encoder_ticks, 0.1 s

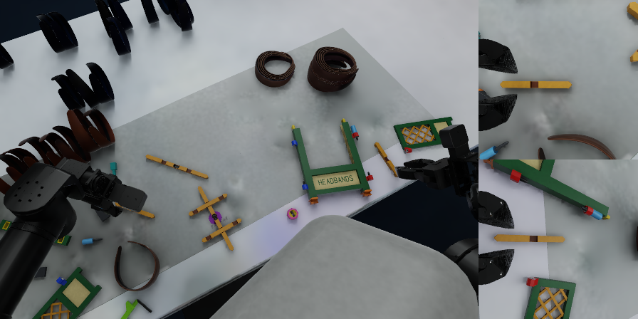R joints 39 -24 -46 -118 -12 57 41, 223 -565 49, 50 -2 -87, -3 -100 0, 30. L joints -62 44 -79 -78 -24 -9 -74, 490 235 55, 0 0 -100, -70 72 0, 30. Camera 165 21 872, 34 -17 -93, -44 -90 0
2491,1771,1530,710,1915,2692,2512,30,1341,2548,1150,1162,1776,1949,1210,30

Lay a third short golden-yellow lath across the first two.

2491,1771,1530,710,1915,2692,2512,30,1344,2542,1146,1177,1771,1942,1221,30
